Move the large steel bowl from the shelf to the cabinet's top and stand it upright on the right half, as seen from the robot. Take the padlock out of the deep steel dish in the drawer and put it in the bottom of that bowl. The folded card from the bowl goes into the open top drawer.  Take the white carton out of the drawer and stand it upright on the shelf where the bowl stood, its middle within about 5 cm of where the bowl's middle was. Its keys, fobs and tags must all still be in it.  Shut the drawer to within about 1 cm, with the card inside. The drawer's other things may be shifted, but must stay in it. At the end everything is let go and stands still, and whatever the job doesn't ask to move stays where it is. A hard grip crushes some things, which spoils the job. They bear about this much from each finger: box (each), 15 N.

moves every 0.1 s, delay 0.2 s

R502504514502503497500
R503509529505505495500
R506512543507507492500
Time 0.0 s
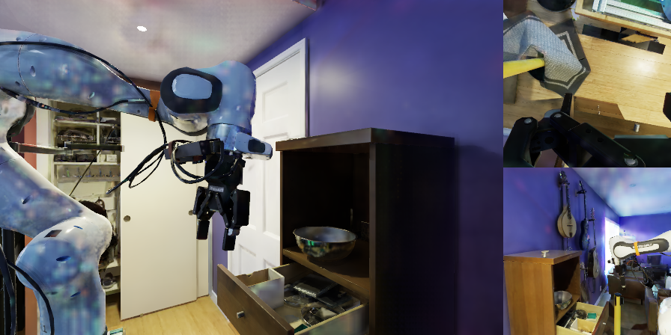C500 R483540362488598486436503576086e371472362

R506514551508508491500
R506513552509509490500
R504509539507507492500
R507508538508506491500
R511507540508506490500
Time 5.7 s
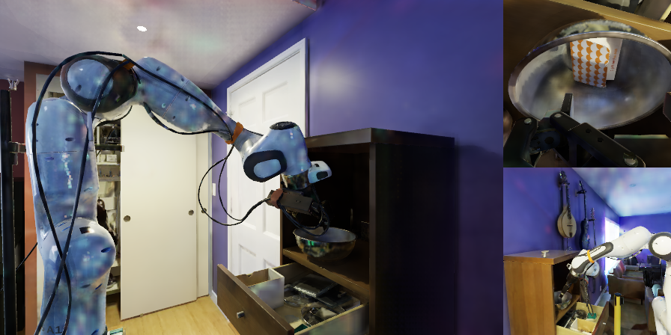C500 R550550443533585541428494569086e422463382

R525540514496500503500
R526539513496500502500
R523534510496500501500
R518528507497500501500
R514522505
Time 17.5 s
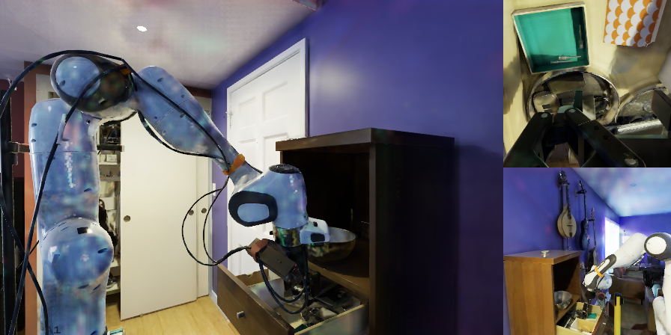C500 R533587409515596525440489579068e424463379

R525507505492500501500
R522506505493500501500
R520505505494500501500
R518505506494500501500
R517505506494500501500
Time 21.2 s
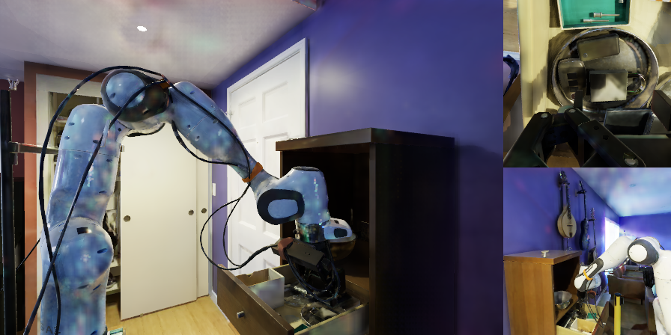C500 R547590411515598512438500579068e436468391

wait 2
R506510503501497499500
R509517505501495498500
R511521506502495498500
R512525506502496498500
R512525505501497498500
R512523504
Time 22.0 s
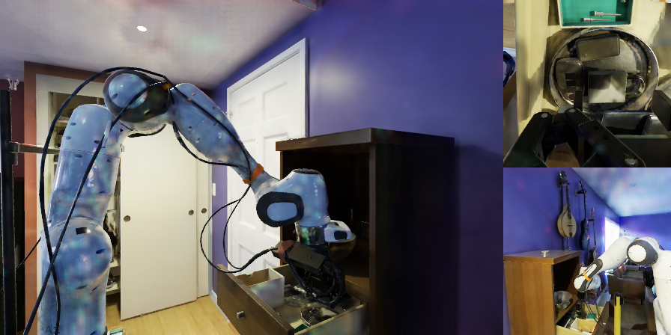C500 R547592412515598513435499576068e437468392

R512519504
R511517504
R511515504
R510515503
R510515503
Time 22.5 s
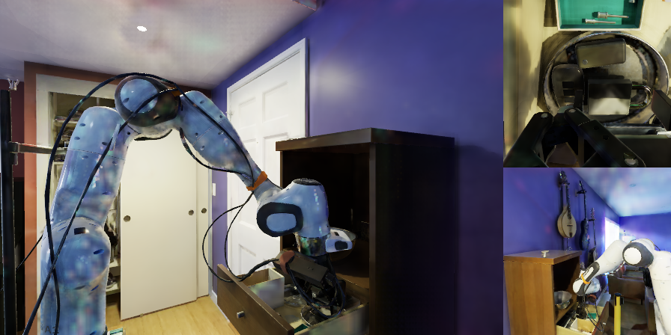C500 R548598412515598513434500575068e440470394

R510513502
R510510502
R510508503
R510506503
R510506503
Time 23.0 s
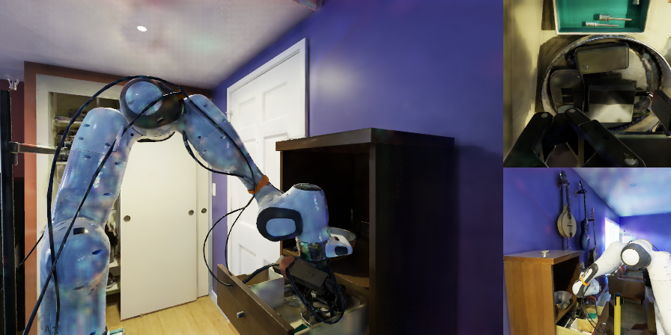C500 R548601412515598513433500575068e442471395

R509505502501500499460
R507504502501500499460
R505502501501500499460
R501503501500500500460
R499504501500500501460
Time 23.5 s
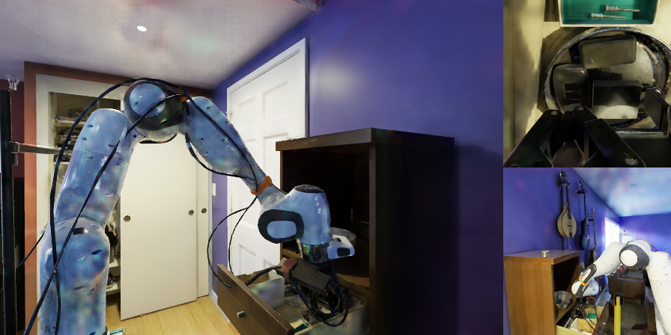C500 R550601413517597515434500575052e443472396

R498504500500500501460
R498504500500500501460
R498504500
R498504500
R498504500
R498504500
R498504500
R498504500
R498504500
R498504500
R498504500
R498504500
R498504500
R498504500
R493491498
R489477495
R481456493501500499490
R472436492502500498490
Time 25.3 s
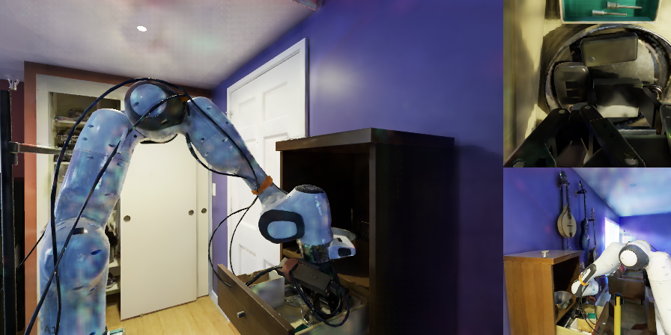C500 R551601413517597515433500575046e442471395

R464419494504502496490
R463434497505502498490
R459434499506502497490
R460434503505503493490
R463429507504505489490
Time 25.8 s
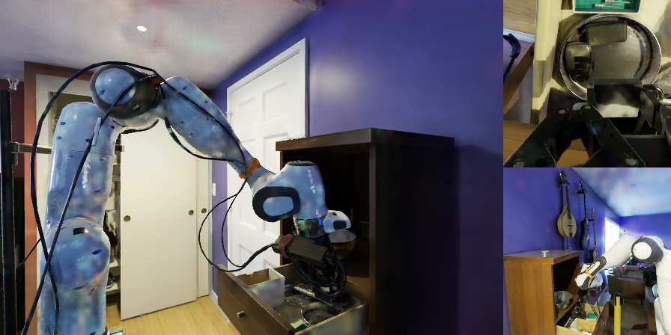C500 R548583411522596516433503574046e431466386

R466423514505506485490
R470419518505507482490
R481428528505507479490
R492438536505507477490
R503462540504506479490
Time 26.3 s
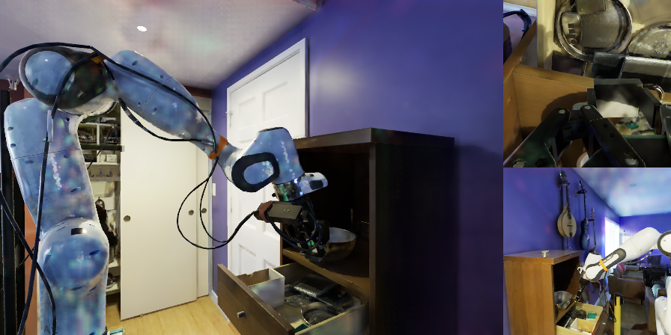C500 R542554417541589519438512578046e412462374

R511483540502505483490
R518496538502505486490
R515502525501504491490
R519510523500504495490
R523513522500504499490
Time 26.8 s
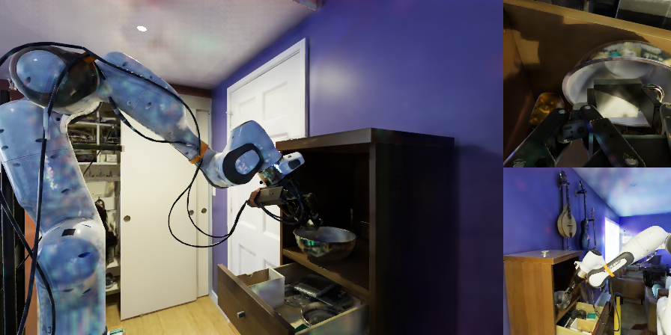C500 R546546433560578520445522580046e408462376

R528515525499503500490
R528523522498503505490
R526528516497502509490
R522529510497502511490
R516520507498502510490
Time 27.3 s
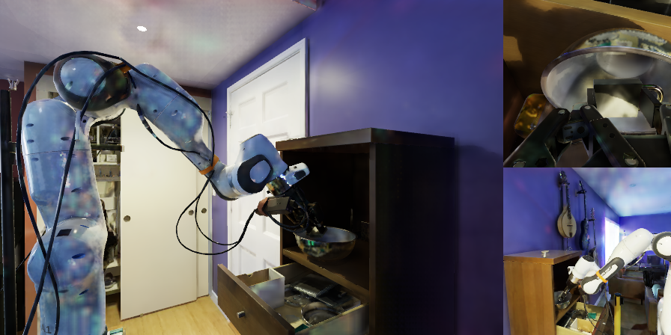C500 R552553439558580517446522581046e418463383

R511515507498500508490
R508510505497500507490
R505508504497500507490
R503506504497500506490
R502504504498499505490
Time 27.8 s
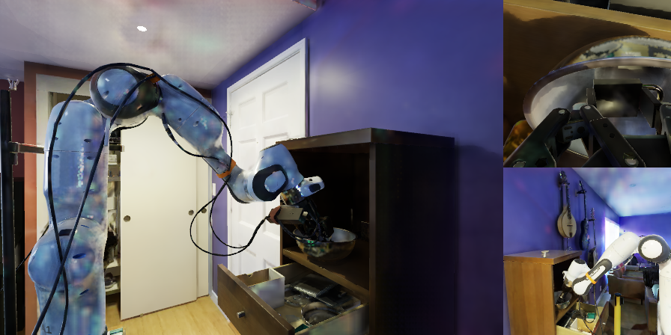C500 R558565441548586514445517582046e429465389

R501503504498499504490
R501502503498499504490
R501502503498500503490
R500501503498500503490
R499499502498500503490
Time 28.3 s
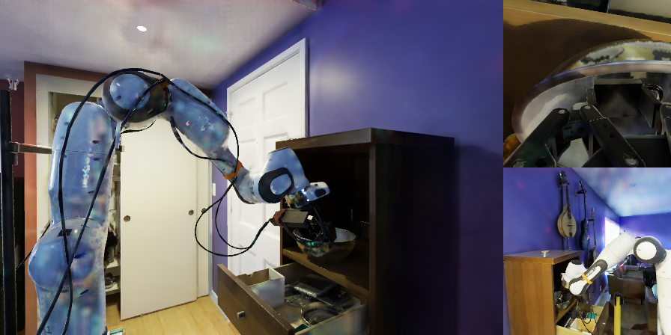C500 R559568442544589513444516581046e433467391

R498499501498500503490
R497499501
R497499501499500502514
R496499501499500502511
R496499501499500501511
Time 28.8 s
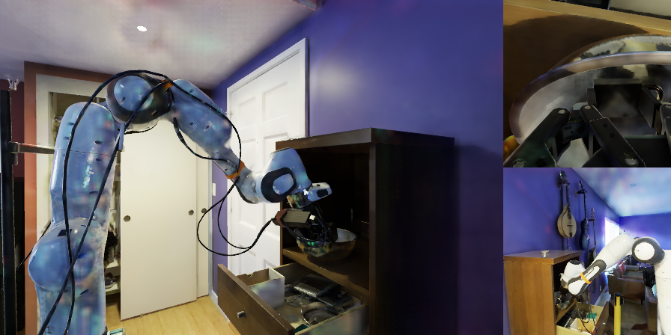C500 R560569442543589512444516581046e434467391

R497498501499500501506
R498497500
R499497498
R500497497
R499498496
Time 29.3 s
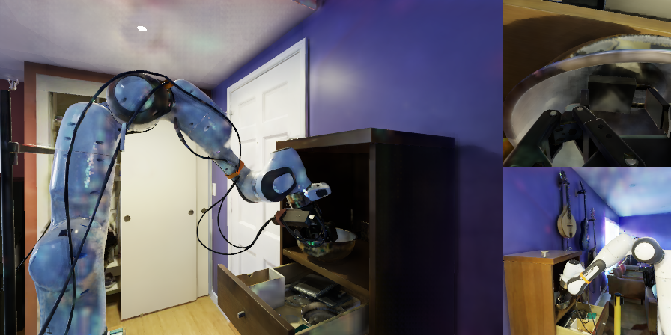C500 R559569443542590512443516581057e434467392

R499498497
R498499498
R498499499
R498499500
R498499500
